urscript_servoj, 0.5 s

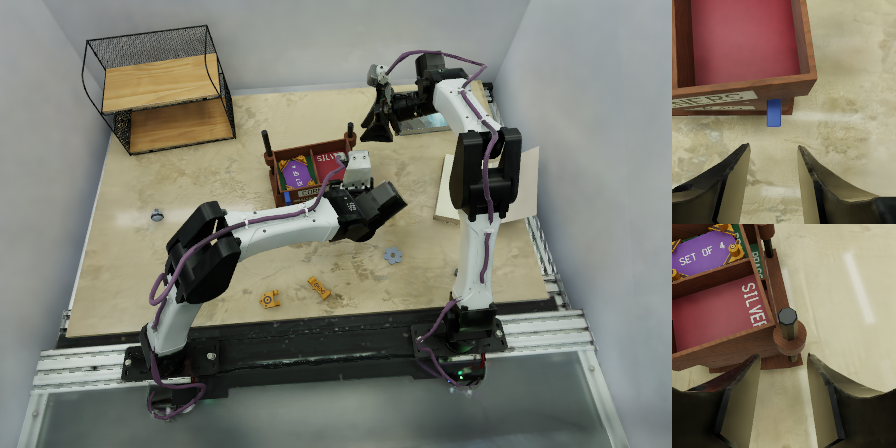R joints 2 125 109 -52 -64 -63, 470 -147 162, 12 91 -40, 99 -16 -6, 40. L joints -66 123 97 -35 -50 -54, 302 -96 106, 81 3 -58, 3 -100 -1, 40. Camera -166 -35 902, 47 -3 -88, -8 -100 -1
servoj([0.0353, 2.1858, 1.9082, -0.9082, -1.1204, -1.1008]) # right
rq_move(139) # right
servoj([-1.1453, 2.1494, 1.6946, -0.6191, -0.8660, -0.9383]) # left
rq_move(140) # left

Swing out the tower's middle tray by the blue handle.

servoj([0.0264, 2.1998, 1.9363, -0.9060, -1.1778, -1.1337]) # right
servoj([-1.1436, 2.1478, 1.6871, -0.6144, -0.8608, -0.9370]) # left
